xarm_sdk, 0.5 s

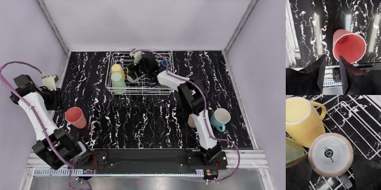R 502 85 99, 56 72 -41, 79 -62 0, 68. L 202 422 190, 44 -8 -89, 1 -100 10, 27. Camera -174 12 952, 50 1 -86, 0 -100 -1
right.set_servo_cartesian([501.9, 84.7, 99.3, 179.9, -65.6, 52.2])
right.set_gripper_position(662)
left.set_servo_cartesian([202.3, 422.0, 190.4, 173.9, -25.9, 3.0])
left.set_gripper_position(260)

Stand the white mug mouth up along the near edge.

right.set_servo_cartesian([498.7, 82.3, 140.0, 182.8, -63.6, 49.3])
right.set_gripper_position(263)
left.set_servo_cartesian([216.1, 380.9, 202.5, 159.1, -23.3, 9.1])
left.set_gripper_position(370)
